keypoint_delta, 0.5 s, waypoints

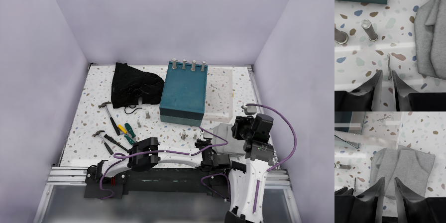R 303 789 368, -7 61 79, 100 6 4, 17. L 161 934 321, 7 61 79, 100 -1 -7, 13. Camera 979, -1 87 50, 100 1 0

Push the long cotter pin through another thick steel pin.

R501500500495499500504500501 L502498511499528473509528475
